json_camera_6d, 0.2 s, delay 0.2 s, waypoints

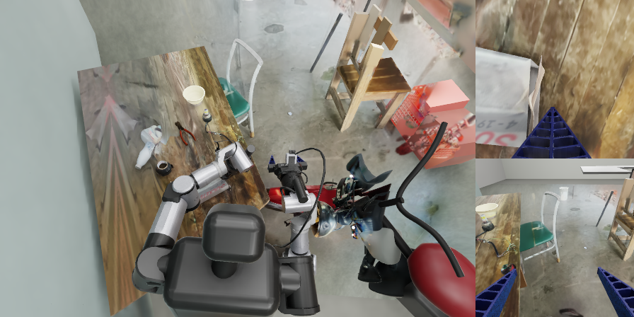R 210 -12 1185, -9 -68 73, 100 -7 6, 103. L -48 86 1321, -22 29 93, 78 -52 34, 0. Camera 1185, 2 -53 -85
{"right": {"position": [0.210, -0.012, 1.185], "rotation": [-0.009, -0.729, -0.685, 0.996, -0.066, 0.057], "gripper": 0.103}, "left": {"position": [-0.048, 0.086, 1.321], "rotation": [-0.585, -0.803, 0.113, 0.781, -0.521, 0.343], "gripper": 0.000}}

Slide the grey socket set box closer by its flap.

{"right": {"position": [0.210, -0.012, 1.185], "rotation": [-0.009, -0.729, -0.685, 0.996, -0.066, 0.057], "gripper": 0.103}, "left": {"position": [-0.054, 0.104, 1.309], "rotation": [-0.573, -0.813, 0.107, 0.790, -0.513, 0.336], "gripper": 0.000}}
